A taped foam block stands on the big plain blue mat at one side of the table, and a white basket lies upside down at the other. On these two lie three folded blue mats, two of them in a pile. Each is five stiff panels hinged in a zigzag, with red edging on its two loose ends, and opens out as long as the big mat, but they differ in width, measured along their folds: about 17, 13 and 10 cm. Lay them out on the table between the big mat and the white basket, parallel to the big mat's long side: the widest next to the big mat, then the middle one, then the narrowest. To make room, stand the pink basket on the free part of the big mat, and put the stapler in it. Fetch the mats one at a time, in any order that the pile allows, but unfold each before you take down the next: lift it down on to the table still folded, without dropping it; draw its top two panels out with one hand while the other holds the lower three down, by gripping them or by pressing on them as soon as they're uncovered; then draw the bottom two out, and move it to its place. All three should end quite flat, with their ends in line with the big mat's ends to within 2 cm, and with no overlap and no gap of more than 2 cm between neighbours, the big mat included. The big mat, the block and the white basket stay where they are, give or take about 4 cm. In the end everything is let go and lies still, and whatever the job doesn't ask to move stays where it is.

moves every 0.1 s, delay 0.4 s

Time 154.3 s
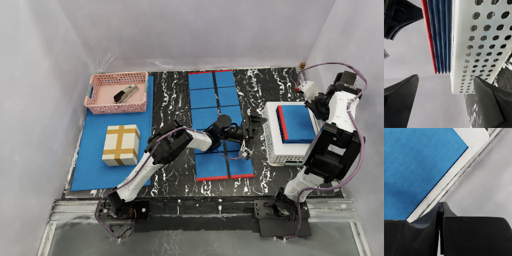C559 R616705384497590544572472563000 L563715379600505499495600500076

L499497501
L499497501
L499497501
L500497500
L500497500
L500498500
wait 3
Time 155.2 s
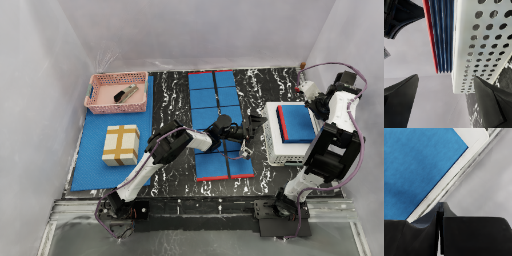C559 R616705384497590544572472563000 L563714380600505499495600501076

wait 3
R501508500 L505499500
R502516500 L510499500
R504524500 L515499501
R505526502 L517505500
R502517505 L513515497497500504500
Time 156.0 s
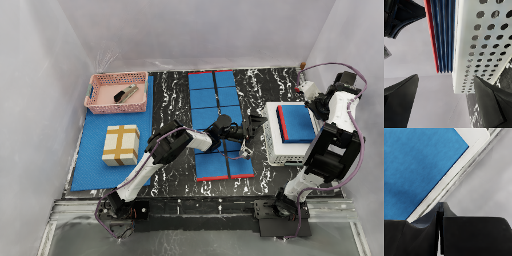C559 R616706384497590543572472563000 L563714380600504499496600501076

R497510507 L508520496496500505500
R489503507 L504521496496500505500
R482502506 L502517498497500504500
R475500505 L502516498497500504500
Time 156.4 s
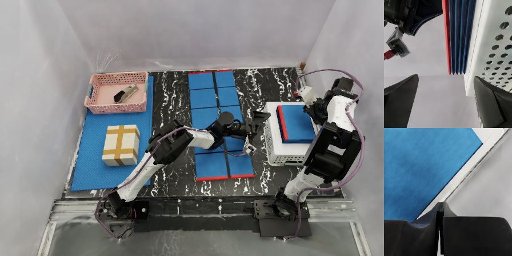C559 R616713382497591542573473563000 L567708381600500499500600504076

R471498505 L502515498497500504500
R468499504 L502514498498501504500
R469500503 L502510498498501503500
R471501502 L502504498
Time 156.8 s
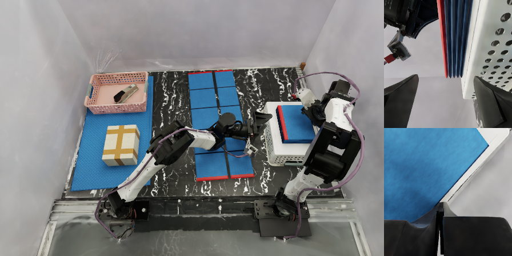C559 R614714383499590543573472562000 L568710381600501500499600503076

R474501501 L501500498
R477502501 L500497499
R482502501 L500497499
R484503501 L500497500
